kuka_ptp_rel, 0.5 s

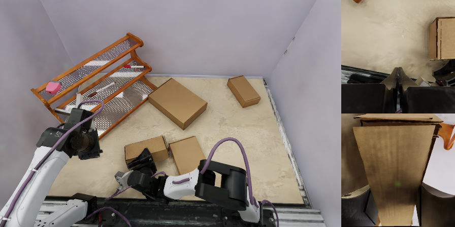R joints 78 119 59 24 46 -64, 233 109 54, 81 41 -41, 36 19 91, 50. L joints -8 59 58 -68 -7 -24, 192 285 158, 37 6 -93, 28 -96 5, 0. Camera -89 -3 856, 56 1 -83, 3 -100 0

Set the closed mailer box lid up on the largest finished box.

R: PTP_REL {A1 -0.02, A2 0.12, A3 0.18, A4 -0.22, A5 0.18, A6 0.25}
R: GRIP(44.8)
L: PTP_REL {A1 0.18, A2 -0.16, A3 -0.06, A4 0.00, A5 0.20, A6 0.22}
